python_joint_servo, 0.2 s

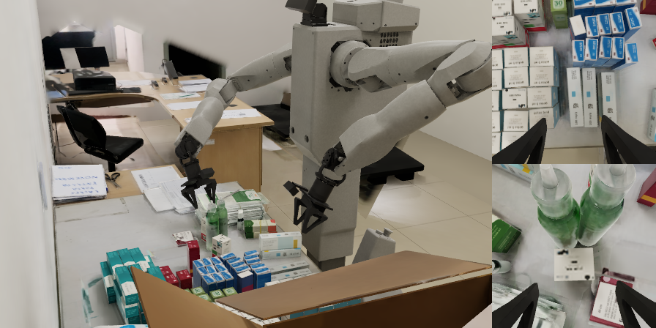R joints -56 -40 85 92 -20 -20 54, 503 2 136, -17 55 -82, 96 29 0, 71. L joints 34 108 -76 -132 100 15 -24, 339 450 231, 49 -2 -87, -3 -100 0, 52. Camera 960 1702 925, -32 -88 -34, -94 34 0
right.servo_j([-0.982, -0.697, 1.479, 1.603, -0.343, -0.341, 0.938])
right.gripper.move(0.071)
left.servo_j([0.588, 1.877, -1.322, -2.302, 1.749, 0.267, -0.427])
left.gripper.move(0.052)

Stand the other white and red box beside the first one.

right.servo_j([-0.984, -0.688, 1.488, 1.591, -0.331, -0.332, 0.938])
right.gripper.move(0.072)
